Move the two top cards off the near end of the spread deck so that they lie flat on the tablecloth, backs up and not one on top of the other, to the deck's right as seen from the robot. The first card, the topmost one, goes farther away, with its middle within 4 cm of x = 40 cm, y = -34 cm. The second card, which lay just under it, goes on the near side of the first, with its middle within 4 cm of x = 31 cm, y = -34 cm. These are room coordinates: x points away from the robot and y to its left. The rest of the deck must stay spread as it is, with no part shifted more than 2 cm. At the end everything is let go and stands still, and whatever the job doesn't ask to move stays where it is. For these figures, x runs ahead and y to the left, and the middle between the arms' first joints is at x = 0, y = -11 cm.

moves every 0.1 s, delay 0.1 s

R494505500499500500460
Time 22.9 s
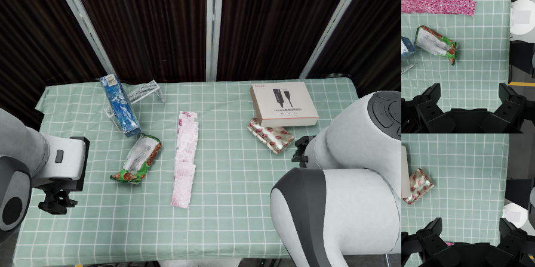C567 R554649285500600502504502400085e557568166 L430650284500600503502503400085e432568164

R489510500498501500460
R477519499497502500460
R467529499495503501468
R468528500496503500477
R466532500495503500487
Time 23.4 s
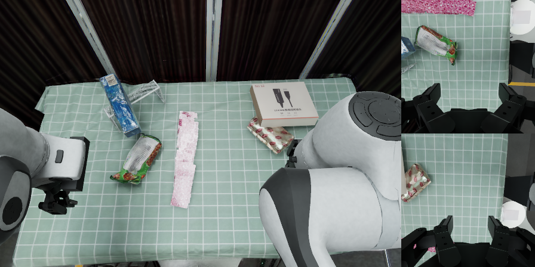C567 R548653285500600498504498400043e557566168 L430650284500600503502503400085e432568164

R465534501495504500500
R462537500495504501500
R470530501496504501500
R469531500496504501500
R468532500496504501500
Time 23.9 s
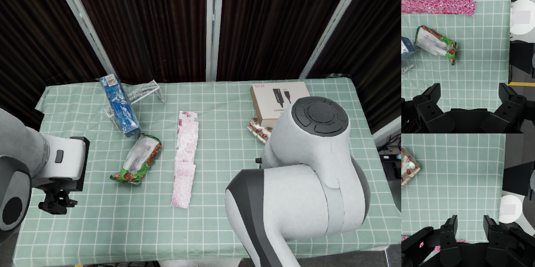C567 R537663285500600492502492400040e556563177 L430650284500600503502503400085e432568164

R463535500495505501500
R470529500496504500500
R468531500495504500500
R466531501495504500500
R461533502495505501500
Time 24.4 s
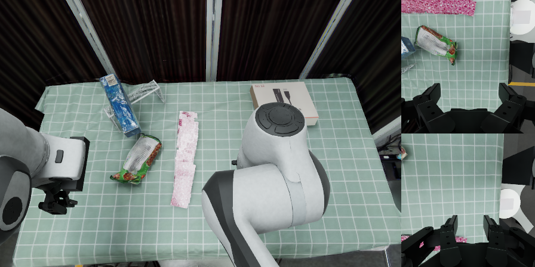C567 R527673284500599487499487401040e555561187 L430650284500600503502503400085e432568164

R468526503496504501500
R467528503495504500500
R465530503495504500500
R459533503494505501500
R466527503495504501500
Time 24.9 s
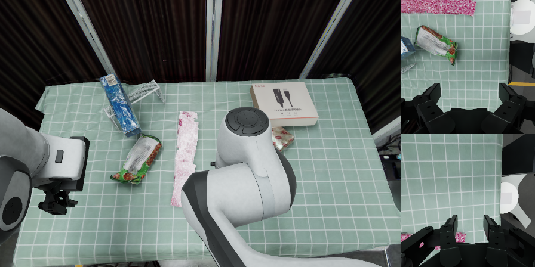C567 R516682283499598482497482402040e552559198 L430650284500600503502503400085e432568164

R465529503495504501500
R464531503495505500500
R459534503494505500500
R466528502495504500500
R464530502495504501500
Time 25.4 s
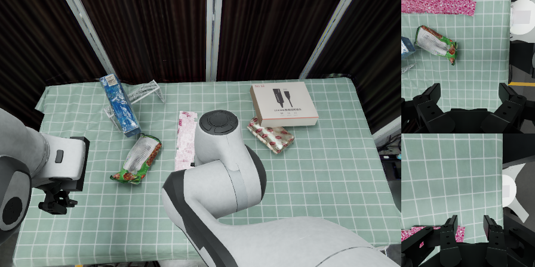C567 R505691283499597476494476403040e548560211 L430650284500600503502503400085e432568164

R463531502495505501500
R459534502494505501500
R466528502495504501500
R466529502495504501500
R468527502496504501500
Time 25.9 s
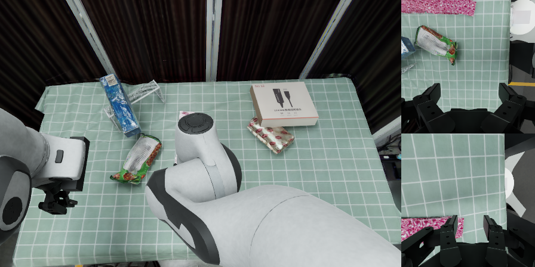C567 R494700283498596471492470405040e544563224 L430650284500600503502503400085e432568164

R469526502496504501500
R473522501497504500500
R476519501497504500500
R479517501498504500500
R482515502498503500500
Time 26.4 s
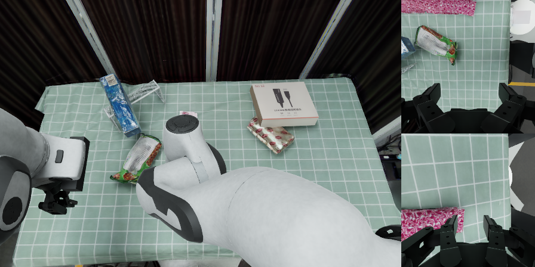C567 R487707283497594467490467406040e541567233 L430650284500600503502503400085e432568164

R484513501499503500500
R485512501
R486512501
R486512501
R486512500
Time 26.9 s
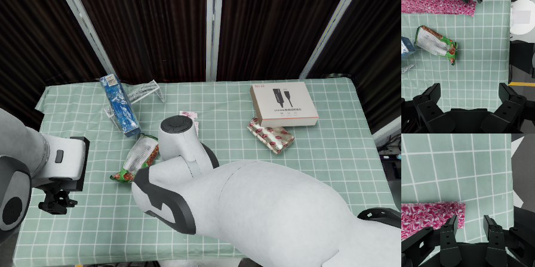C567 R483710283496594466490466407040e539569237 L430650284500600503502503400085e432568164

R489510500
R491508500
R494506501
R495505501
R495505501
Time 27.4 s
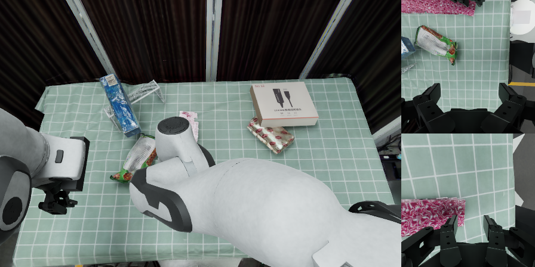C567 R482711283496594466489465407040e538570238 L430650284500600503502503400085e432568164

R496505501
R497504500
R499502500
hold
hold
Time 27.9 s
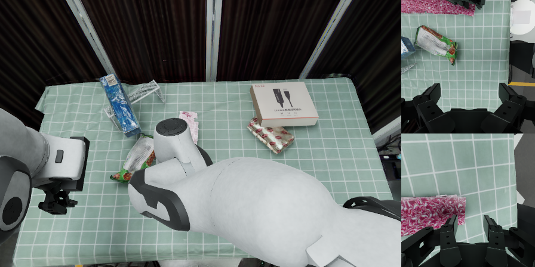C567 R480712283496594466488466407040e537570239 L430650284500600503502503400085e432568164

hold
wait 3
R498506498
R496512495
R494517494500501500500
R494520493
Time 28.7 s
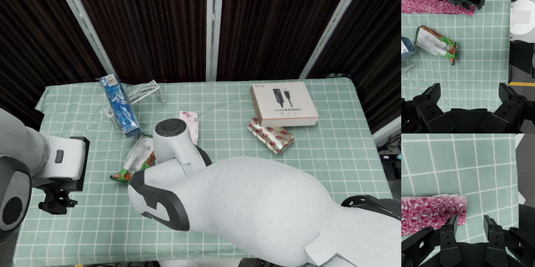C567 R480714283496594466488466407040e537571240 L430650284500600503502503400085e432568164

R496519494
R499517496
R500515497
R500514498
R500511499
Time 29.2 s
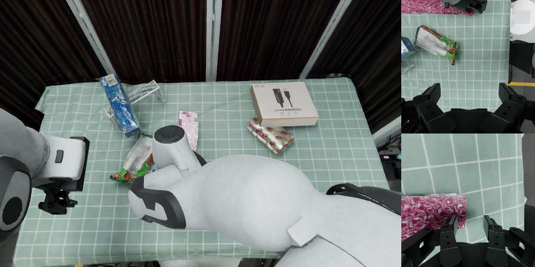C567 R478719281495594466487466407040e535573243 L430650284500600503502503400085e432568164

R501510499
R504509498
R507508498
R513507497
R519507497
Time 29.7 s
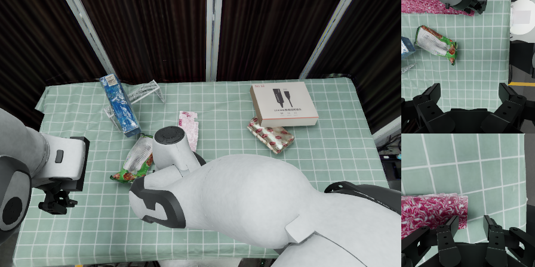C567 R478720281495594467487466407040e535574244 L430650284500600503502503400085e432568164

R531507497
R543507496
R552505496500494501500
R557502495500489501500
R557499497500489501500
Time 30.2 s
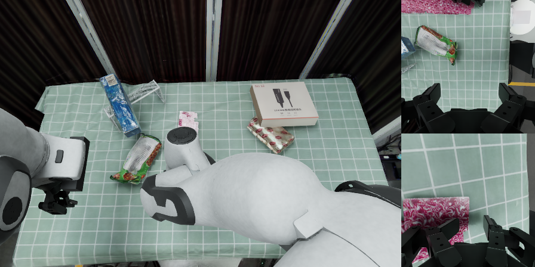C567 R489722282497594465488465407040e538573244 L430650284500600503502503400085e432568164

R556497499501491501500
R554496502501493501500
R554495503501494501500
R554496504500495501500
R554497504500495501500
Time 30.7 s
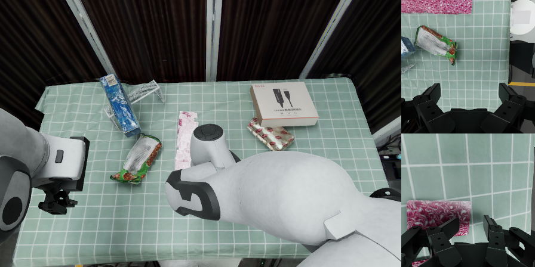C567 R506722285499594466494466406040e543571243 L430650284500600503502503400085e432568164

R554497504499496501500
R554497503499496501500
R553497502499496501500
R552497502499495501500
R552497502498495501500
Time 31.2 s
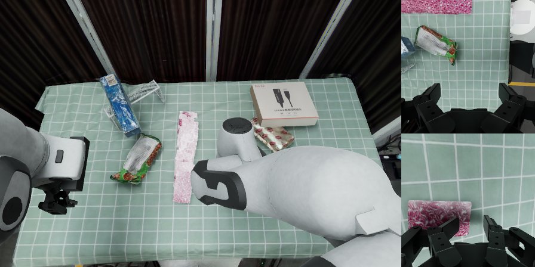C567 R524722290499594467496467406040e548570242 L430650284500600503502503400085e432568164

R551496502498495501500
R551496501498495501500
R551496501498495501500
R549495502497495501500
R548495502497496501500
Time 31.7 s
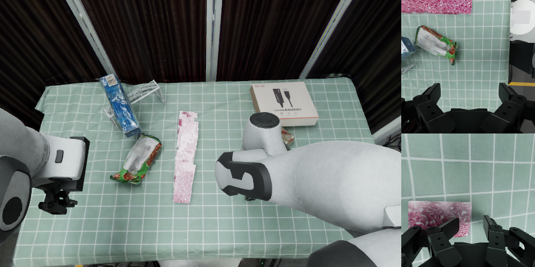C567 R541722294501595468499468405040e553570243 L430650284500600503502503400085e432568164

R540495501497496501500
R532496501497496501500
R523496499497497501500
R517497498497497502500
R512489497497497502500
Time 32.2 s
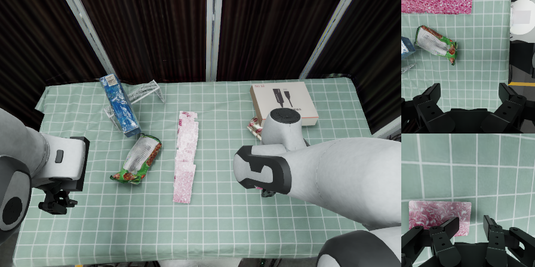C567 R551722296502595468500468405040e556570243 L430650284500600503502503400085e432568164

R509482496497497502500
R500473496497498501500
R492465496498499501500
R477470494
R462477491498501502500
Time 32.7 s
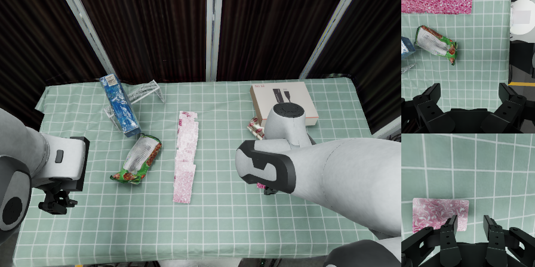C567 R551716298502595467502467405040e555568240 L430650284500600503502503400085e432568164

R454485488498503502500
R450491486497504502500
R450493486497505501500
R451494486497505501500
R463494489497504501500
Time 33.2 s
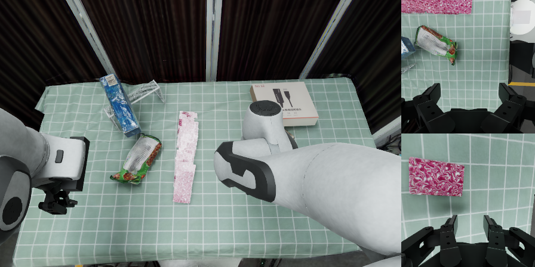C567 R533713296501595468499468405040e551567237 L430650284500600503502503400085e432568164

R463494491497504502500
R461494492498505502500
R455495492497505502500
R463496492497504501500
R460497492497504501500
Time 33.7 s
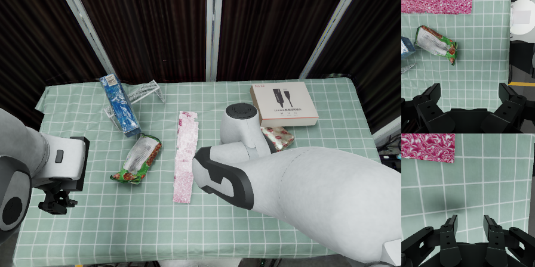C567 R519712294500595468496468405040e548567237 L430650284500600503502503400085e432568164

R458498492497505501500
R453499492497505502500
R462499494497504502500
R460499494497504502500
R459500494497505501500
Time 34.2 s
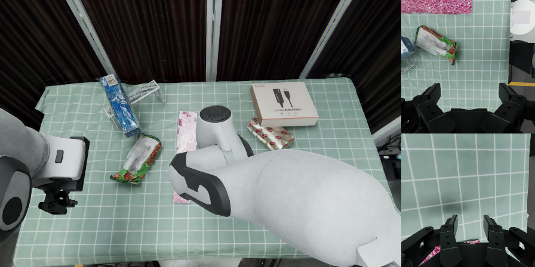C567 R505711292499595468493468405040e544568237 L430650284500600503502503400085e432568164

R456500494497505501500
R464500495497504501500
R467500495496504502500
R473500496496504502500
R476500496496504502500
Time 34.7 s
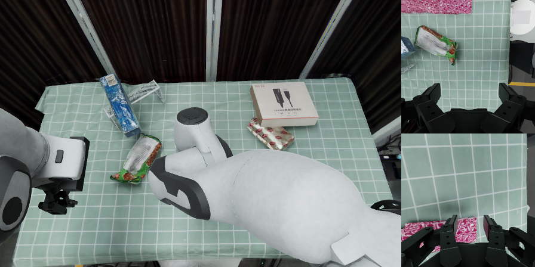C567 R492711291497595469489468406040e541569239 L430650284500600503502503400085e432568164

R478500496497503501500
R482500495497502501500
R484499495497502501500
R486499496497502501500
R487499496497502501500
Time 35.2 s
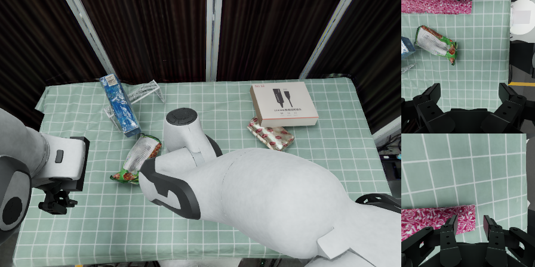C567 R486711290497595469488468406040e539571240 L430650284500600503502503400085e432568164

R487499496497501501500
R486499496497501501500
R488499496497501501500
R491499496496501501500
R495500496496501501500
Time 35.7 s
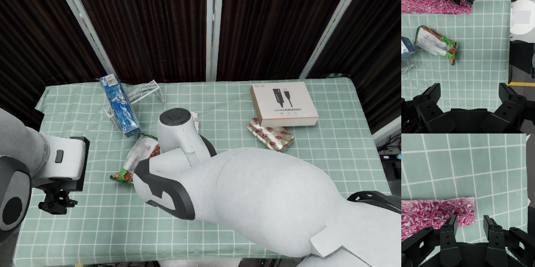C567 R483711290497595469488469406040e538571241 L430650284500600503502503400085e432568164

R497500496496501501500
R497499496496501501500
R498498496497501501500
R498498497497501501500
R499499498
